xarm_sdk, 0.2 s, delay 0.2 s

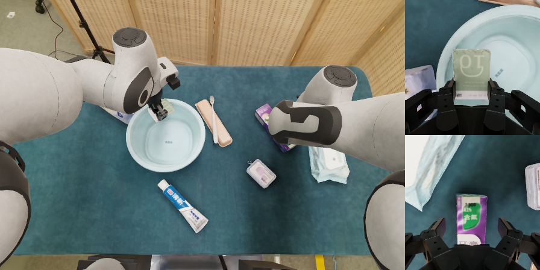R 480 -294 78, 0 0 -100, -57 82 0, 78. L 516 151 119, -1 0 -100, -76 -65 1, 42. Camera 142 -19 858, 38 2 -93, 6 -100 1
right.set_servo_cartesian([480.4, -293.8, 77.5, 179.8, -0.2, -145.3])
right.set_gripper_position(779)
left.set_servo_cartesian([515.9, 151.2, 118.7, 179.4, 0.3, -49.5])
left.set_gripper_position(417)

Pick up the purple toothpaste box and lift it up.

right.set_servo_cartesian([481.8, -294.0, 78.2, 179.9, -0.1, -145.3])
left.set_servo_cartesian([473.9, 157.7, 48.0, 179.8, 0.0, -49.4])
left.set_gripper_position(16)
